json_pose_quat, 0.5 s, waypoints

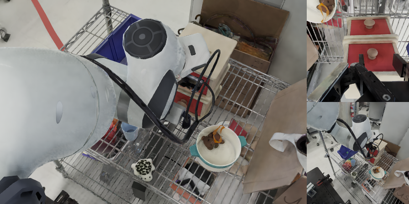R 729 42 220, 47 3 -88, -7 100 0, 52. Camera 281 -184 907, 44 30 -85, 57 -82 0
{"arm": {"position": [0.729, 0.042, 0.220], "rotation": [0.243, -0.035, 0.969, 0.008], "gripper": 0.052}}

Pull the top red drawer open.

{"arm": {"position": [0.742, 0.041, 0.220], "rotation": [0.259, -0.043, 0.965, 0.013]}}
